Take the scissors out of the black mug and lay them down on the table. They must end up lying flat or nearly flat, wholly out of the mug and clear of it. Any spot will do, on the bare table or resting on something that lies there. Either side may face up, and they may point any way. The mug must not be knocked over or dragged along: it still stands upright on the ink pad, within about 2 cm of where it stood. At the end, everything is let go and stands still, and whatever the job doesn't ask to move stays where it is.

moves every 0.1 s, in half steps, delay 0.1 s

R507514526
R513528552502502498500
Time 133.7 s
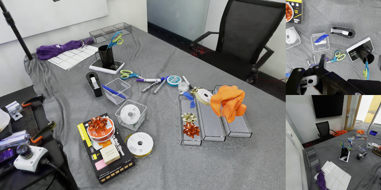C542 R431529401494598520440481578088e323470344

R515532558
R518540574502504496500
R520542580504504496500
R522544589504506494500
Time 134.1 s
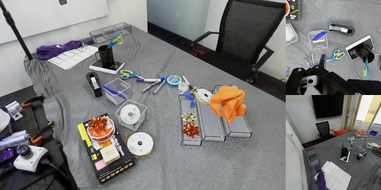C542 R433534410496598520440482578088e326468346

R518534572504506496500
R518536574504506496500
R520536578506506496500
R522542587506506494500
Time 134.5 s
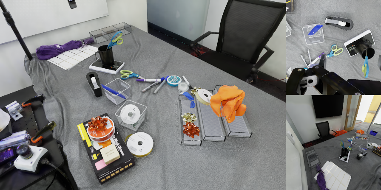C542 R436540420498598521440482578088e331467350

R516536572506506496500
R516538574506506496500
R520538578506508494500
R522540587506508494500
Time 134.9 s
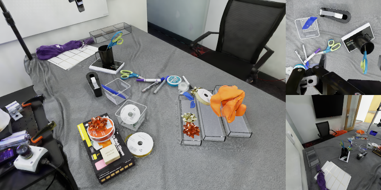C542 R438546431501597523441482579088e336466354

R516534574506506494500
R516538576506506496500
R520538578506506494500
R524540587506508494500
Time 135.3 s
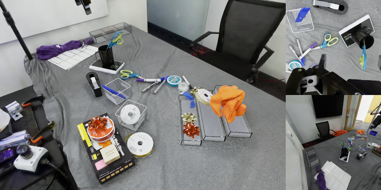C542 R441551440504597524442482580088e340465358

R520534574506506496500
R520534578506506496500
R524534583506508496500
R528536591506508494500
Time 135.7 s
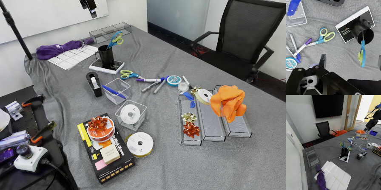C542 R443558451507596526444483581088e346466364

R524530579506506496500
R524532583506506496500
R526534585506506496500
R528538593508508494500
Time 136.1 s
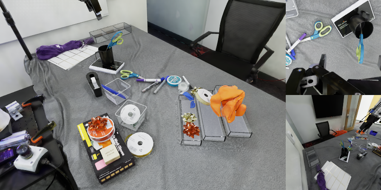C542 R446564461510596527445483582088e352466370

R524532581506506496500
R524536581506506496500
R526540583506506496500
R530544589506506494500
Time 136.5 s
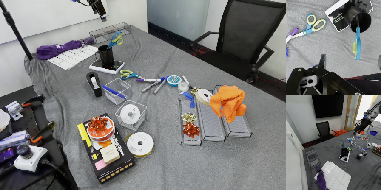C542 R448570472513595530446482582088e358468377

R524536577504506494500
R526542577502506494500
R526546577502506494500
R526548577504504494500
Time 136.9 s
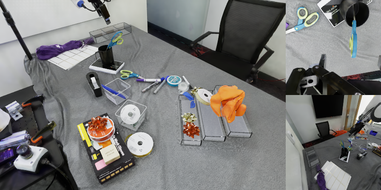C542 R450576482516594531448482583088e364472384

R524544571504504494500
R523542559502504496500
R519536548
R517530540
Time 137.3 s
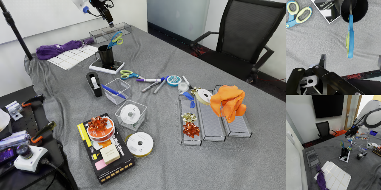C542 R452583489517593531448481584088e368475390

R515524534502502496500
R513520528
R511516524
R509514522
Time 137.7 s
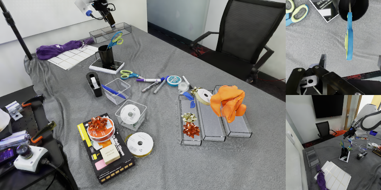C542 R453588492518593532449481584088e371478393

R509514522
R509514522502502496500
R508510520
R508506516
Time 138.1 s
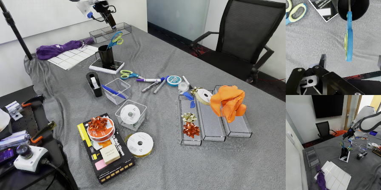C542 R454590494518593532449481584088e372479395

R506502514
R506498512
R506498510
R506498510
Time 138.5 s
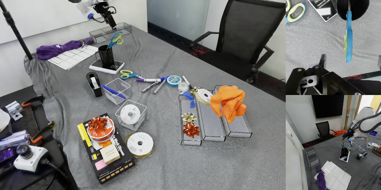C542 R454590495519593532449481584088e372479396

R506498508
R504500506
R504500502
hold
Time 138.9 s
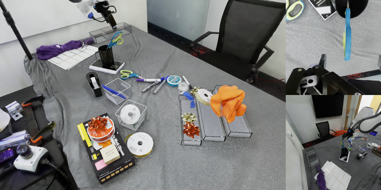C542 R454590496519593533449481584088e373480396

hold
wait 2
R498528504
R496556512
R494582518
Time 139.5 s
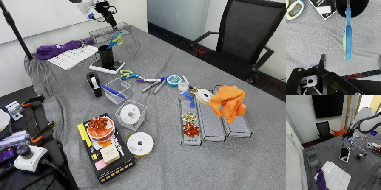C542 R454592496520592533449481584088e374481398

R493598522
R498592520
R502580520
R504556516
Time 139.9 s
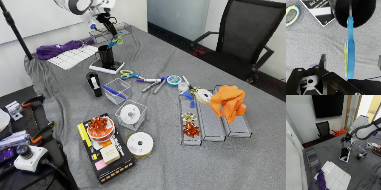C542 R453606499519593532449482584088e377486403

R506538514
R504522510
R504512508
R502506506
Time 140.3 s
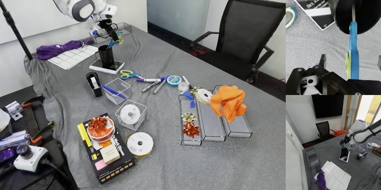C542 R453612500519593532449482584088e379489406

R500502504
R500500502502500500460
R500500500502500500460
R500500500502500500460
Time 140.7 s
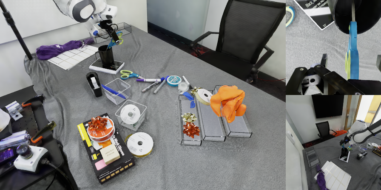C542 R454612501520592533449481584074e380490406

R498500500502500500460
R498500498500500500460
R498500498500500500460
R498500498500500500460
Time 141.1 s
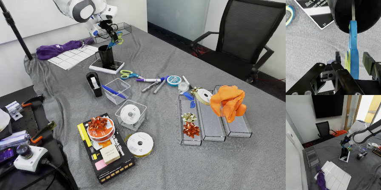C542 R454612501520592533449481584034e380490406

R498500498500500500466
R498500498500500500477
R498500498500500500486
R498500498500500500488
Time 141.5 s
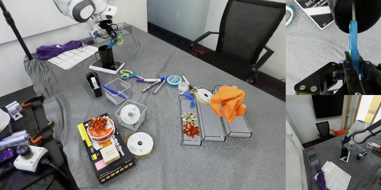C542 R454612501520592533449481584013e380490406

R498500498500500500488
R498500498500500500488
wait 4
R502486500
R506472500
R514444504
R520418506
R530388507
R534370507
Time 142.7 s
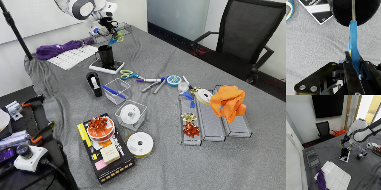C542 R456607502521592534449481584013e379488405

R534368505
R532374503
R522414501
R512452496
